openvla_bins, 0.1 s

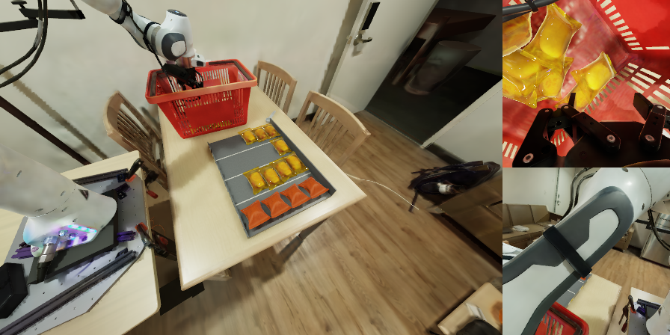R -332 -400 852, -17 51 84, -89 -45 9, 87. Camera 575, -1 -61 -80

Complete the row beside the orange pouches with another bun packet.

129 129 129 128 131 135 233
